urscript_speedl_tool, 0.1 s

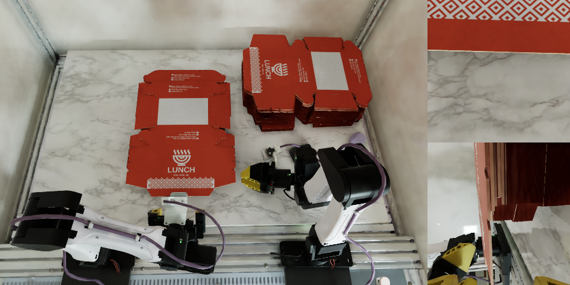R 107 892 346, -98 15 9, 15 99 -2, 38. L -83 871 234, 0 67 74, 100 0 1, 93. Camera 967, 1 89 46, 100 -2 0

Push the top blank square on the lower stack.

speedl(in_tool([0.016, 0.010, -0.011, -0.11, 0.18, 0.10]), a=5) # right
rq_move(150) # right
speedl(in_tool([0.000, 0.000, 0.000, 0.00, 0.00, 0.00]), a=5) # left
rq_move(0) # left
